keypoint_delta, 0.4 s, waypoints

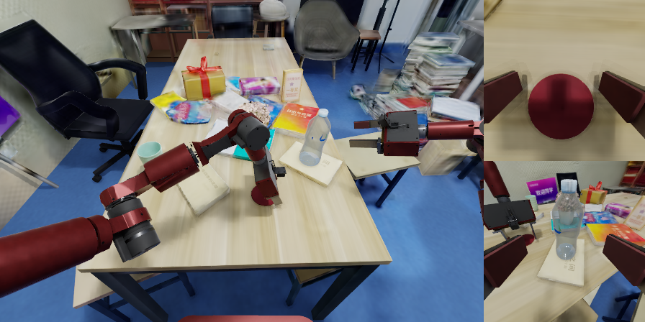R 340 431 550, -84 36 41, 44 0 90, 91. L 101 586 465, 38 92 2, 5 0 -100, 91. Base. Head 0 45. Camera 613, -1 70 71, 100 1 0

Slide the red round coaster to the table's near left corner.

R500500500498500496502500504 L500510500499501500500500500 B500500500
